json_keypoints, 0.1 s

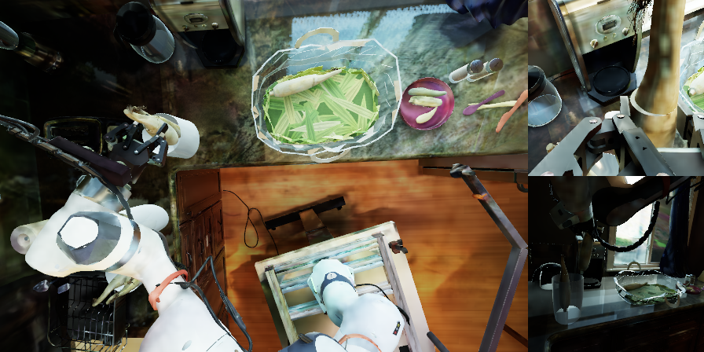R 673 309 552, 67 -55 -50, -68 -73 -11, 41. Camera 490 51 1066, -4 9 -100, -31 -95 -7
{"arm": {"points": [591.8, 375.0, 611.8, 693.2, 331.6, 555.5, 651.8, 286.9, 548.7]}}

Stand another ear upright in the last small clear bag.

{"arm": {"points": [605.8, 400.0, 609.0, 697.2, 339.9, 558.3, 683.3, 323.9, 556.8]}}
